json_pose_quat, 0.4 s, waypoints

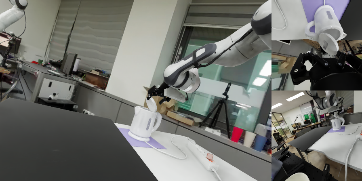R 863 -168 234, 64 0 -77, 6 100 5, 88. Camera 47 406 289, 88 -47 -2, -44 -85 30
{"arm": {"position": [0.863, -0.168, 0.234], "rotation": [0.340, 0.039, 0.940, 0.014], "gripper": 0.088}}

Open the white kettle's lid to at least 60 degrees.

{"arm": {"position": [0.860, -0.188, 0.249], "rotation": [0.333, 0.045, 0.940, 0.061]}}
